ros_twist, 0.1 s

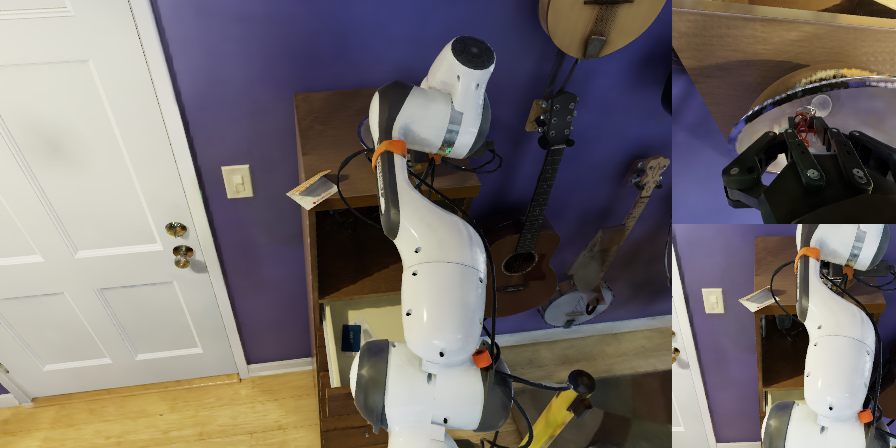R 678 -104 642, 50 10 -86, -14 99 3, 31. Camera -172 119 1278, 70 -5 -71, -7 -100 0

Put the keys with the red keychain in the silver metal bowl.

twist: {linear: {x: 0.000, y: 0.000, z: 0.000}, angular: {x: 0.00, y: 0.00, z: 0.00}}
gripper: {position: 0.000}
